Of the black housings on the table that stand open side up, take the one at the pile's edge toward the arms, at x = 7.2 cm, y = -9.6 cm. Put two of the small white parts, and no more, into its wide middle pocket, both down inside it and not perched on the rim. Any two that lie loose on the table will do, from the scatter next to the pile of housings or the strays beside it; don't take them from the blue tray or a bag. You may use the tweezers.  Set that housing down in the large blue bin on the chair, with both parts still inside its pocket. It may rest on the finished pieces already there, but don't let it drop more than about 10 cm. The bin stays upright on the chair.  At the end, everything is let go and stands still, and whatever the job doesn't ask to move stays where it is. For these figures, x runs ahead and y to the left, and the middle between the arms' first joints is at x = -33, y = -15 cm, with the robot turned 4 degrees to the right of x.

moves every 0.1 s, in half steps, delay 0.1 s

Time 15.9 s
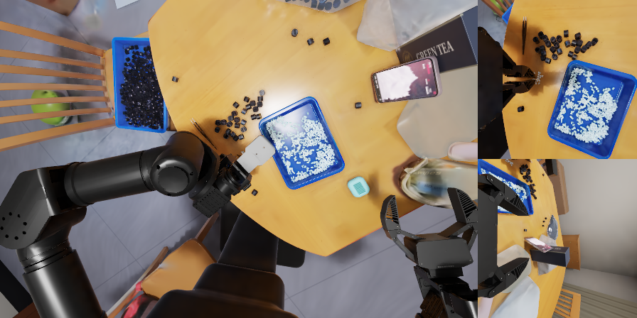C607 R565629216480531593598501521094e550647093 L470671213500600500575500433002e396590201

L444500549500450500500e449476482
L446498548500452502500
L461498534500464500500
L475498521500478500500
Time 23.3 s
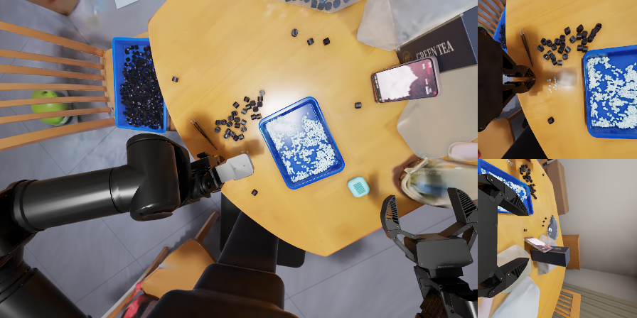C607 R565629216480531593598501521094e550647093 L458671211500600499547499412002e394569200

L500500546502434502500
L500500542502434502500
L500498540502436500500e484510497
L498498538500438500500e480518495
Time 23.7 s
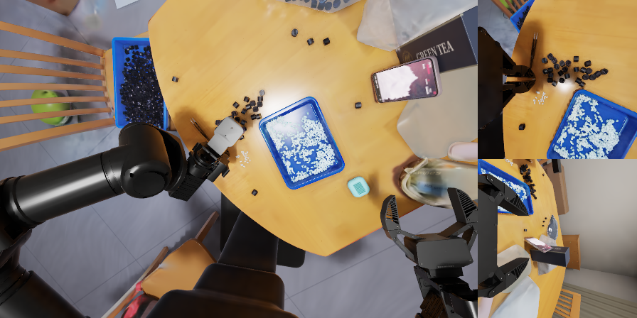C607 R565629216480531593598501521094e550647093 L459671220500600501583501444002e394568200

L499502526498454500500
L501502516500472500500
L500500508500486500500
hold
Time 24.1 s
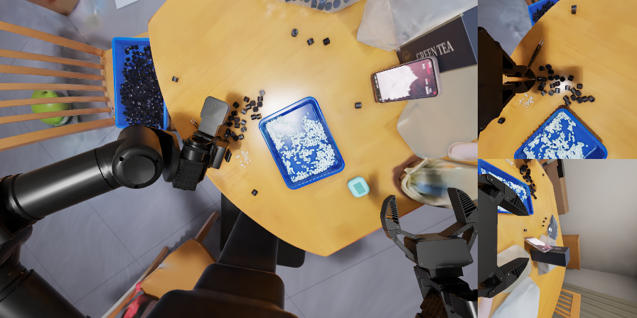C607 R565629216480531593598501521094e550647093 L459671224500600500594500465002e392570199

hold
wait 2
L500506504
L502510510
L507512512
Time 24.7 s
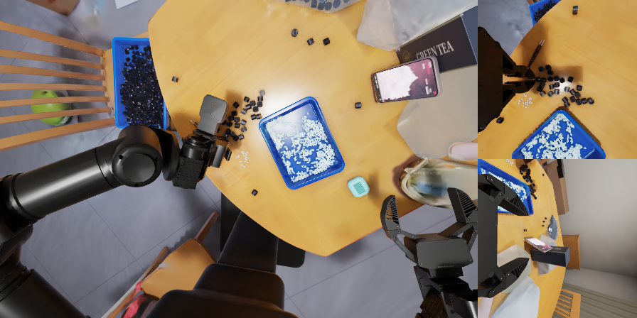C607 R565629216480531593598501521094e550647093 L459672225500600500594500466002e392571199

L507512512
L502508506
Le498512500
Le496510500
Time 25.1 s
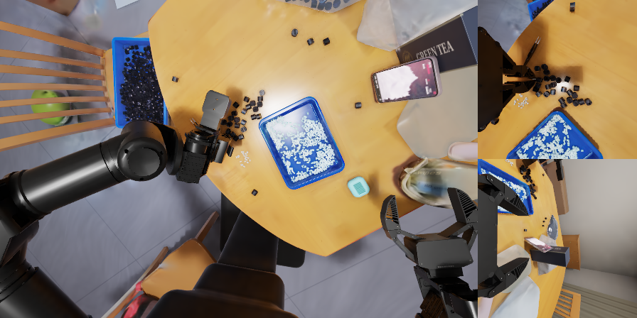C607 R565629216480531593598501521094e550647093 L460674227499600500594500466002e393572200

hold
hold
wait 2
L500498502500500500514
L502498502500500500509
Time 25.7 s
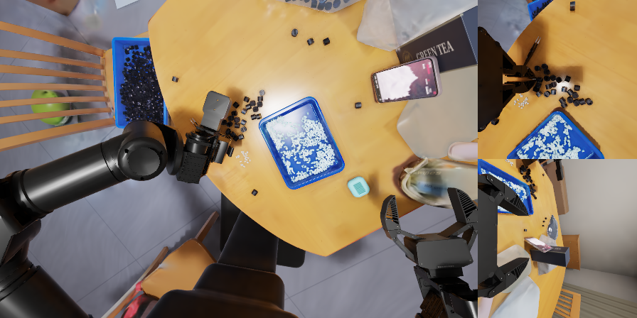C607 R565629216480531593598501521094e550647093 L460674227500600500594500466003e393573200

L502500500500500500506
hold
L500494496500502500511
L498488492500506500511
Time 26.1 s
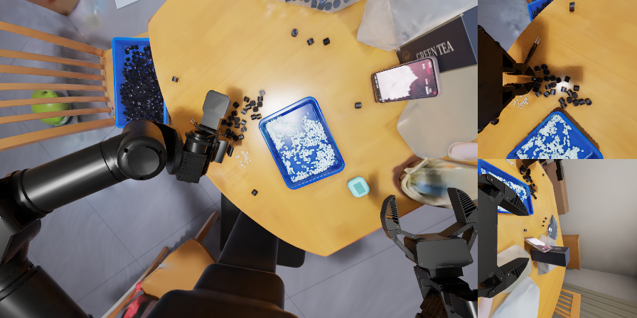C607 R565629216480531593598501521094e550647093 L460673226500600500594500466011e393573200

L493490486500510500509e484506495
L491494484502512500500e480510493
L495500486500508498500
L500500492
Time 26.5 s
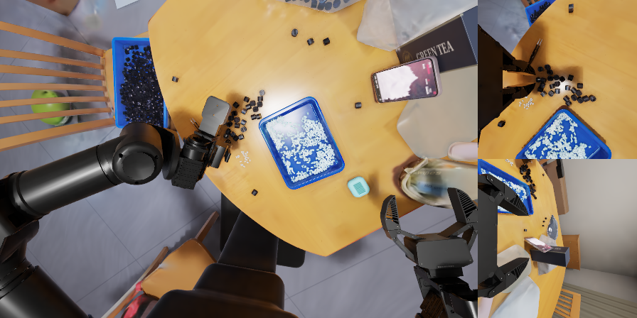C607 R565629216480531593598501521094e550647093 L458672224500600500591500459020e391574199

hold
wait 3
L504508508
L509516516
L507518512
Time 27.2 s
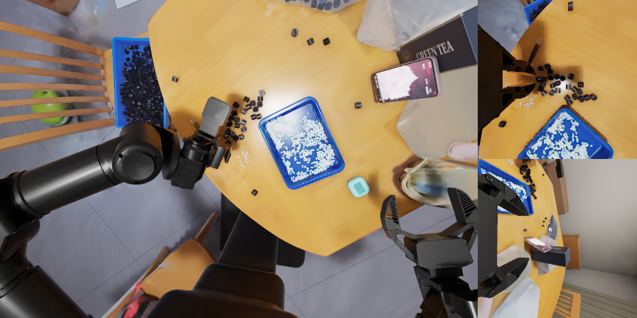C607 R565629216480531593598501521094e550647093 L459673225500600500591500459020e391574199

L502518504
L500512500498500500487
L500506500498500500487
L500502500500500502491
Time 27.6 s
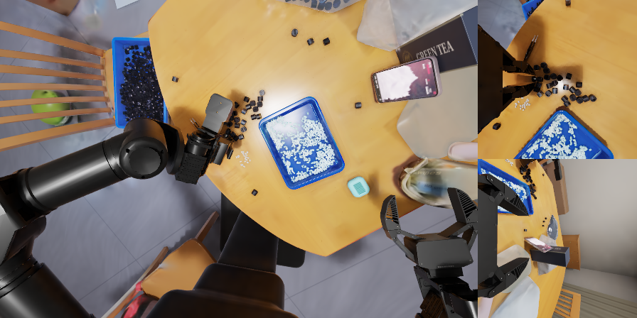C607 R565629216480531593598501521094e550647093 L459675226500600500591499459015e392576200

L500500498500500502493
L500500498500500500493
L500502498500500500493
hold
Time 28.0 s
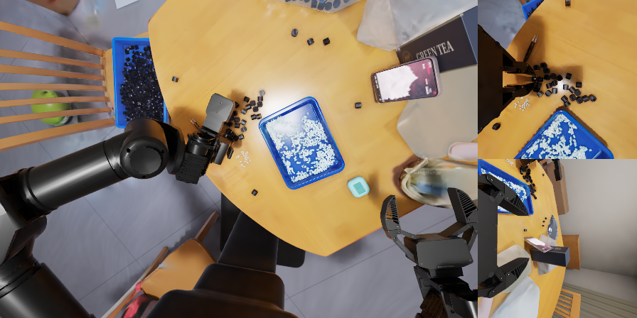C607 R565629216480531593598501521094e550647093 L459675226500600500591500459015e392575200

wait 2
L500482500
L500462500
L484446507
L470440511
L441462517504500500490
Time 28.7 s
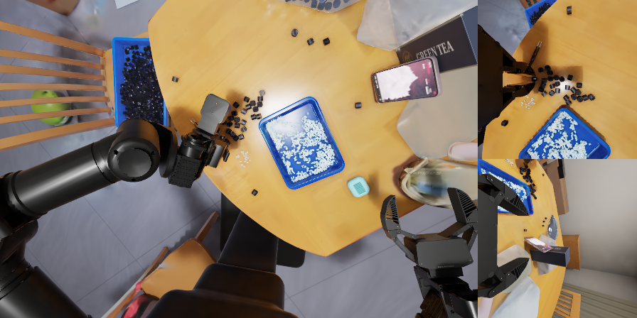C607 R565629216480531593598501521094e550647093 L456667226499600499591500459015e388572198

L421482520506502502490
L389496523506502504490e426514461
L371496528506502502490e422520453
L363498528504500502490
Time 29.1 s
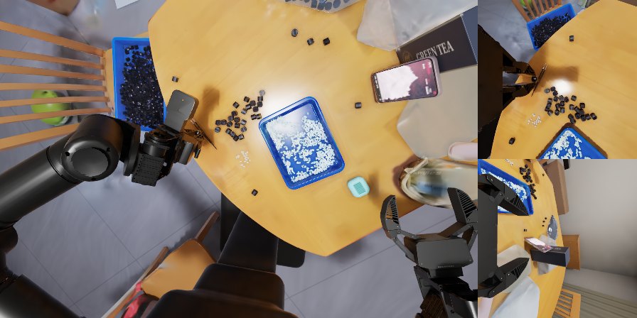C607 R565629216480531593598501521094e550647093 L434665230498600503590504457015e376572191

L363496528504502502490
L363494532506502502490
L361492534508500502490
L363496530508500502490
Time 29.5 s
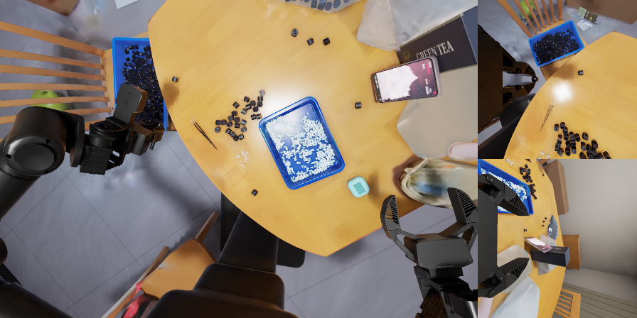C607 R565629216480531593598501521094e550647093 L406665236496600507589507455015e364575181

L363502528506500502490
L369524526506500504490
L375542528508500504490
L393576521508502504490
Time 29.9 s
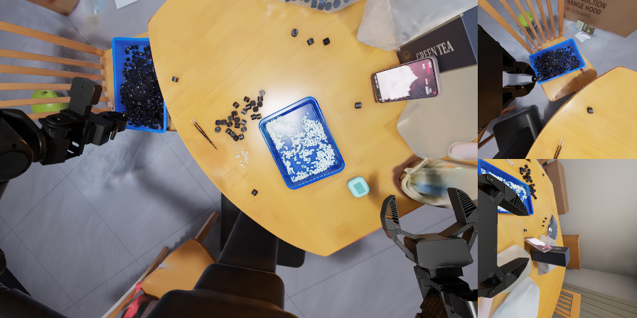C607 R565629216480531593598501521094e550647093 L377670242493599512588512454015e357579173

L409596518510502506490
L432622507508500506490
L448634504506500506490
L464636500506500506490e512566509
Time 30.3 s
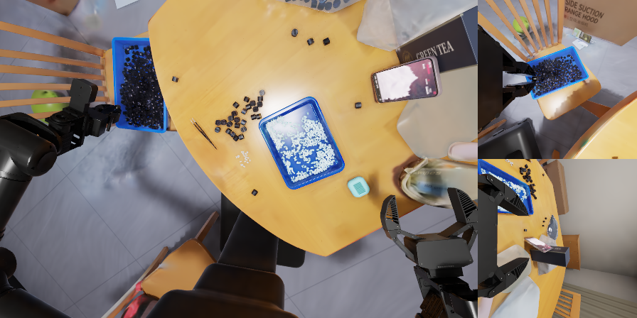C607 R565629216480531593598501521094e550647093 L363692247490597521587518454015e356587170

L474630501506500506490e517570511
L484598499
L490564498502500502490
L492526504
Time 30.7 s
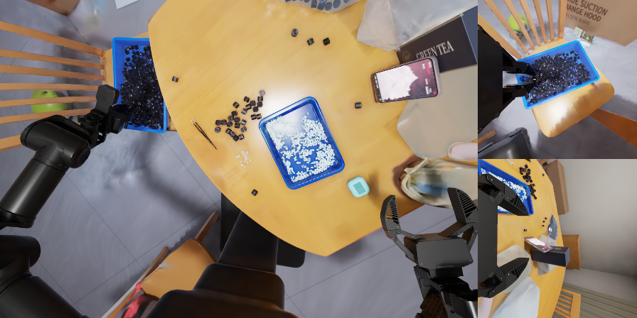C607 R565629216480531593598501521094e550647093 L360712247488596524586522454015e358596172

L496510498
hold
L498498504
L498498504
L500498504
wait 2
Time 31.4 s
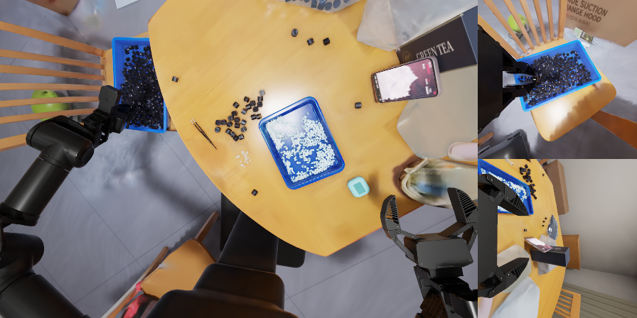C607 R565629216480531593598501521094e550647093 L359713247488596524586523455015e359598173

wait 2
L500516500500500500508
L500530500
L500562496496500498500
L498588494
